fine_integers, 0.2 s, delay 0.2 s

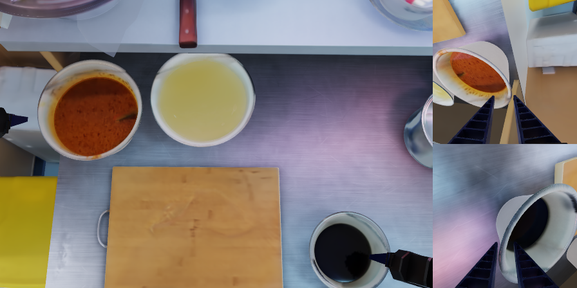R 201 -335 72, 10 43 -90, 20 88 44, 26. L 453 393 180, 25 -31 -92, 23 94 -26, 32. Camera 195 -4 973, 26 1 -97, 2 -100 0
20108,-33540,7164,3379,29899,6935,2648,45255,39313,18029,2847,28062,-4210,3153

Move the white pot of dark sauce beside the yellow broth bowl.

20019,-33544,7013,3311,29989,6929,0,45243,39324,18016,2846,28068,-4206,3232
